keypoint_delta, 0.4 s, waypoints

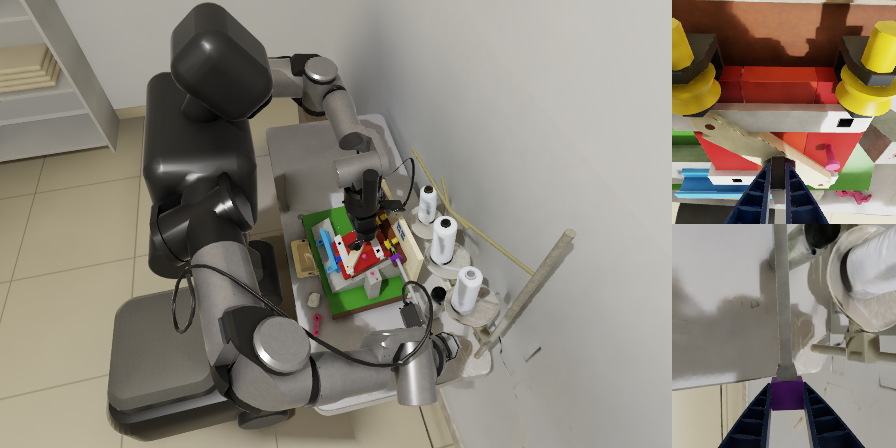R 234 917 312, 37 85 37, 85 -47 24, 22. L 64 919 624, 5 100 0, 32 -1 -95, 10. Camera 1085, 0 80 59, 100 0 0

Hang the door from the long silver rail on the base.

R498500507519489506482510495 L500500500497500509503500491
